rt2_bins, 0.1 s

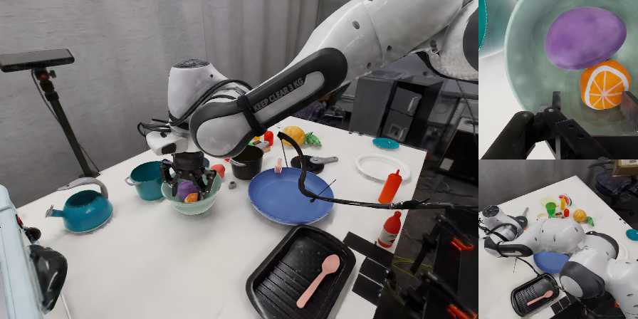R 749 294 77, 17 6 -98, -84 -51 -17, 64. Camera 317 569 496, 56 -63 -53, -76 -65 -2

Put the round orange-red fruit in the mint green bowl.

0 128 128 128 128 128 128 71
